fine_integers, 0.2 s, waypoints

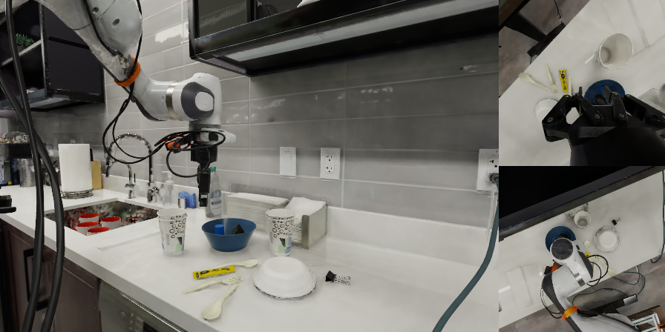R 573 169 171, -2 5 -100, 57 82 3, 55. Camera 104 -437 345, 74 67 -10, 67 -74 -1
57318,16883,17080,-9326,-29668,-647,5530

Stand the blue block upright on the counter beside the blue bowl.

61850,18661,14642,-11084,-29272,-153,5595
